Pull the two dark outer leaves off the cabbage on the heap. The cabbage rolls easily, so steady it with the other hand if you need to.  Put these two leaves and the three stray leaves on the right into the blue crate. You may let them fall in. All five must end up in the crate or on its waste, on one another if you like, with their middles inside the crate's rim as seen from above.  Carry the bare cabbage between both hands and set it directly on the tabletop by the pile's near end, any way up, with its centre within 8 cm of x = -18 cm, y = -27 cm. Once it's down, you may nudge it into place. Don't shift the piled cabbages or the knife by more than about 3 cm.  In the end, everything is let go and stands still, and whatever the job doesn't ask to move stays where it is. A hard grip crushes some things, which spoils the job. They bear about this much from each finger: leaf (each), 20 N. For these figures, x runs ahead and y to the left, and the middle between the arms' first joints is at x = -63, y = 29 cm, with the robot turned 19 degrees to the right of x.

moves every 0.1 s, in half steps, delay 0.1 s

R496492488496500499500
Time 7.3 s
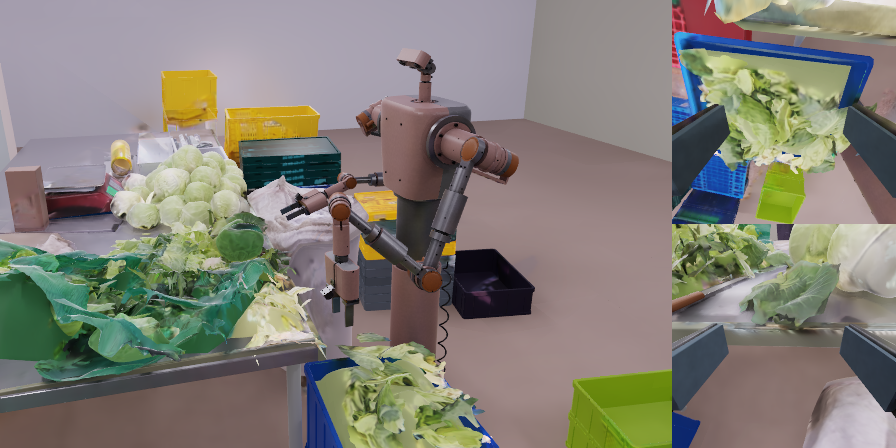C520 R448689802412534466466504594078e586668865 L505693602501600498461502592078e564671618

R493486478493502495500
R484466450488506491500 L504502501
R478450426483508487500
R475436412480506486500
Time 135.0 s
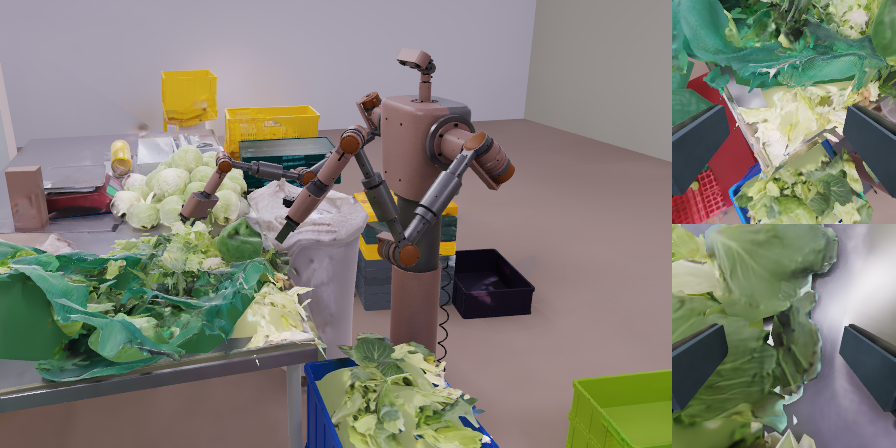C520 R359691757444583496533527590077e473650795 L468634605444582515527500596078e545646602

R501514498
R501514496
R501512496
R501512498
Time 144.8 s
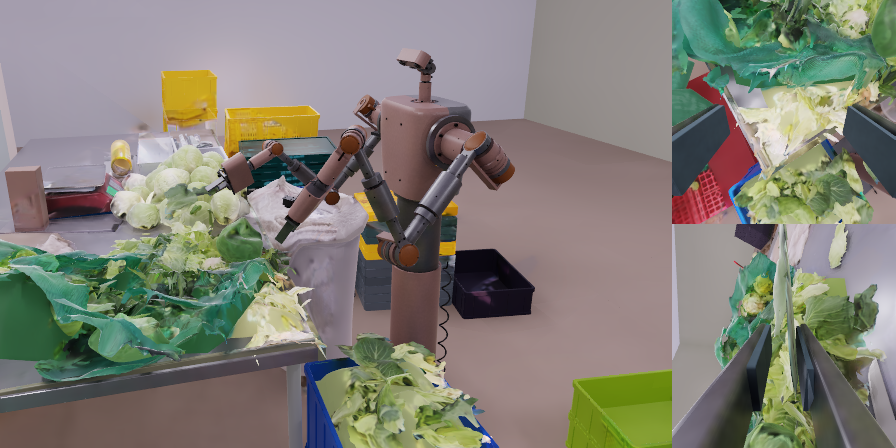C520 R392646752425543449512583554016e492674822 L468634605444582515527500596078e545646602

R585428455504478495500e471478457
R586428453504478495500
R587428455504478495500
R587426455504476495500
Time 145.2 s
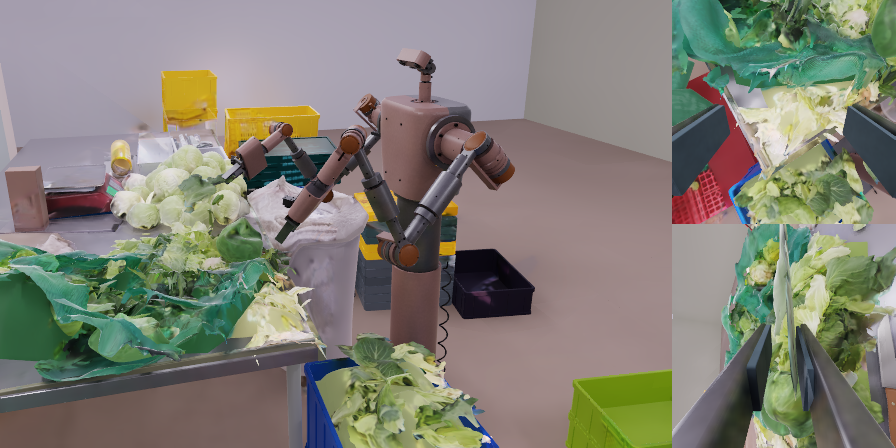C520 R408634744435548441508581558016e486669816 L468634605444582515527500596078e545646602

R587428455502476494500
R582430456502478494500
R580432457504480495500
R559448468503484497500
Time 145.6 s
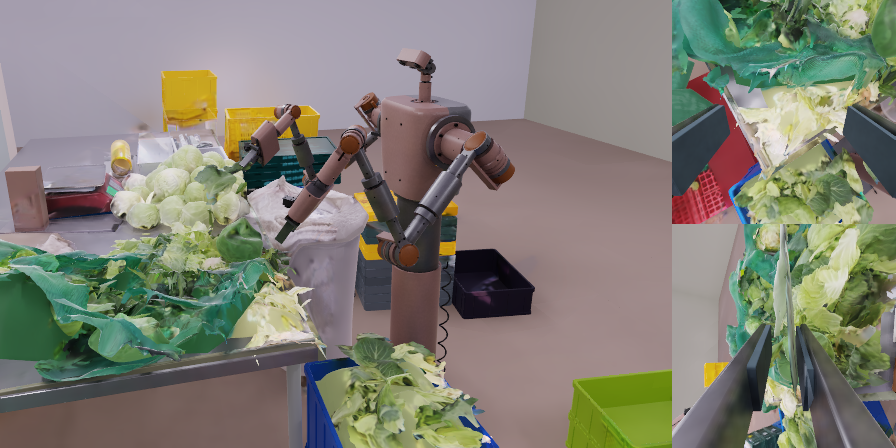C520 R425621736447553434503579561016e479661807 L468634605444582515527500596078e545646602

R538464478501488498500
R517484489
R505494498
hold
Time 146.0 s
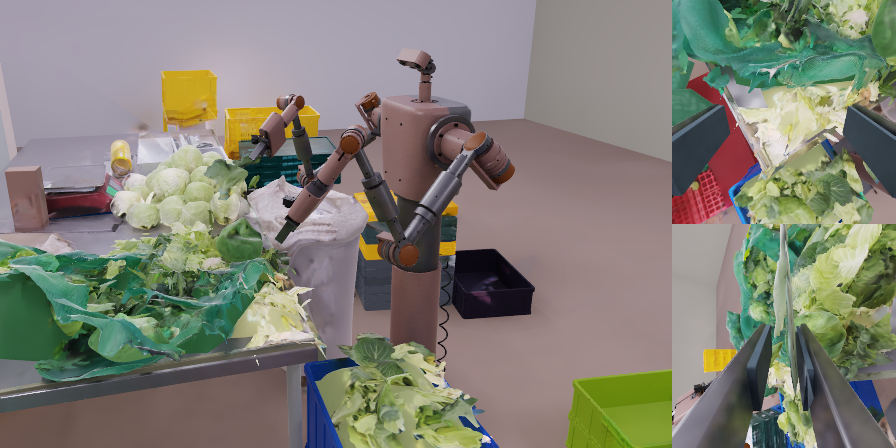C520 R430617733451554431501579561016e476656802 L468634605444582515527500596078e545646602

hold
R503500492e501500498
R508508473501494503500e506504496
R517516447502486505500e511508493
R530528417500478504500e516514491
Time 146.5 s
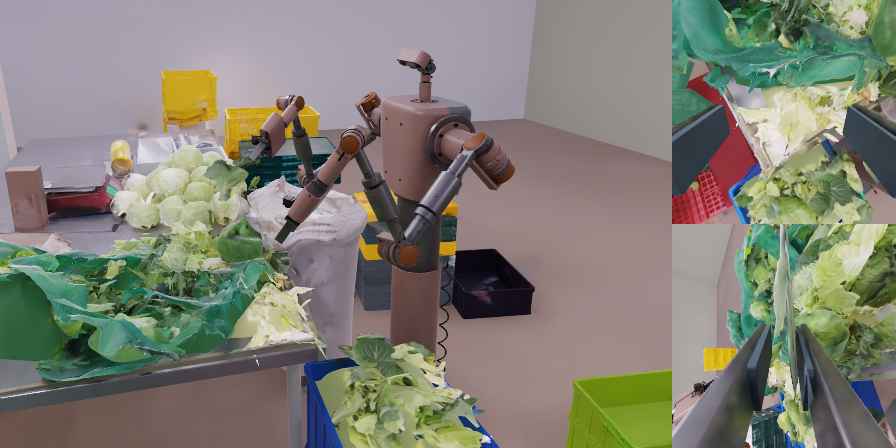C520 R431618728453553430497579562016e477657801 L468634605444582515527500596078e545646602

R545540395500472504500e523518489
R560552377500468504500e528522487
R576564362499464504500e533524485
R594576354497462501500e538526484
